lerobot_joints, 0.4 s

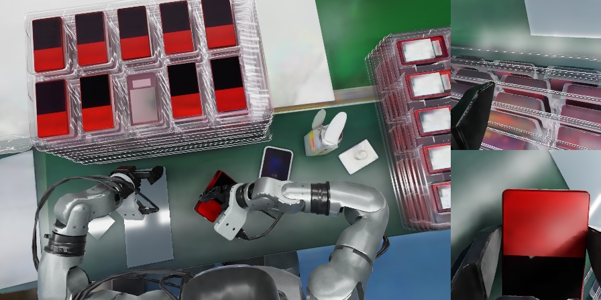R joints -56 -46 71 -25 -5 7 40, 180 38 61, -7 70 -71, 59 60 54, 59. L joints -41 74 -23 -4 67 -68 -25, 287 180 79, 39 -33 -86, 15 95 -29, 80. Camera 168 6 864, 17 -3 -99, -15 -99 0
{"right_j1.pos": -56.4, "right_j2.pos": -46.5, "right_j3.pos": 70.7, "right_j4.pos": -24.7, "right_j5.pos": -5.3, "right_j6.pos": 7.1, "right_j7.pos": 40.0, "right_grip.pos": 72, "left_j1.pos": -40.8, "left_j2.pos": 74.4, "left_j3.pos": -22.8, "left_j4.pos": -4.3, "left_j5.pos": 66.8, "left_j6.pos": -68.0, "left_j7.pos": -25.1, "left_grip.pos": 97}

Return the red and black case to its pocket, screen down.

{"right_j1.pos": -35.0, "right_j2.pos": -56.3, "right_j3.pos": 61.2, "right_j4.pos": -23.3, "right_j5.pos": -26.9, "right_j6.pos": -18.5, "right_j7.pos": 2.3, "right_grip.pos": 22, "left_j1.pos": -40.8, "left_j2.pos": 74.4, "left_j3.pos": -22.8, "left_j4.pos": -4.3, "left_j5.pos": 66.8, "left_j6.pos": -68.0, "left_j7.pos": -25.1, "left_grip.pos": 98}
